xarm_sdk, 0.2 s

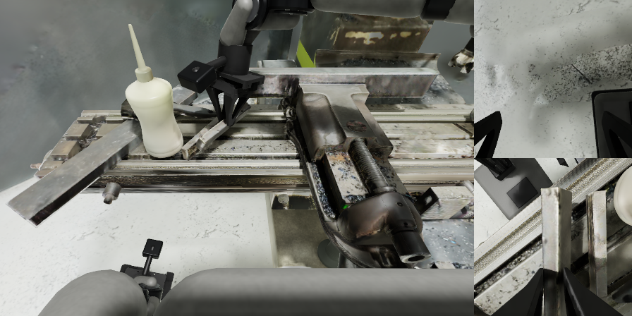R 437 81 85, -23 14 -96, 60 80 -3, 18. L 279 308 -360, 47 16 -87, -9 -97 -23, 89. Base. Camera 63 61 362, 69 0 -72, 0 -100 1
right.set_servo_cartesian([436.7, 80.9, 84.8, -178.4, -15.3, 142.8])
right.set_gripper_position(169)
left.set_servo_cartesian([279.4, 308.4, -359.7, -165.0, -26.0, -12.3])
left.set_gripper_position(844)
base.move(0.0, 0.0, 0.0)

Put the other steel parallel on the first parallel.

right.set_servo_cartesian([435.3, 90.5, 57.4, -178.5, -15.9, 146.6])
right.set_gripper_position(0)
left.set_servo_cartesian([279.3, 308.4, -359.8, -165.0, -26.0, -12.3])
